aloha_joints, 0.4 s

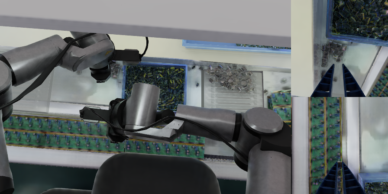R joints -57 -24 75 -96 128 -64 84, 260 95 38, 0 36 -93, 100 0 0, 9. L joints -74 38 -84 -69 -97 -65 -60, 420 140 44, 0 -2 -100, -98 -18 0, 18. Camera 129 -16 1127, 20 2 -98, 8 -100 0
[-1.300, 0.657, -1.462, -1.207, -1.696, -1.128, -1.048, 0.18, -0.990, -0.411, 1.307, -1.667, 2.242, -1.109, 1.471, 0.09]

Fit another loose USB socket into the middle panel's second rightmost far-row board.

[-1.292, 0.629, -1.470, -1.164, -1.699, -1.124, -1.040, 0.17, -0.981, -0.398, 1.320, -1.637, 2.253, -1.091, 1.464, 0.00]
